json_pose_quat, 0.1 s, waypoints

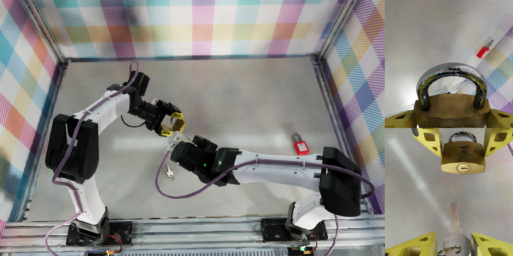R 233 7 161, 76 18 -63, 62 -50 60, 23. L 327 64 135, -7 -79 -60, 56 -53 63, 47. Camera -174 22 948, 51 -1 -86, -2 -100 0
{"right": {"position": [0.233, 0.007, 0.161], "rotation": [0.139, 0.764, 0.479, 0.409], "gripper": 0.023}, "left": {"position": [0.327, 0.064, 0.135], "rotation": [0.415, 0.860, 0.250, -0.161], "gripper": 0.047}}

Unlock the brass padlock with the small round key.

{"right": {"position": [0.253, 0.012, 0.157], "rotation": [0.161, 0.767, 0.454, 0.425], "gripper": 0.000}, "left": {"position": [0.326, 0.065, 0.132], "rotation": [0.412, 0.861, 0.252, -0.162], "gripper": 0.002}}
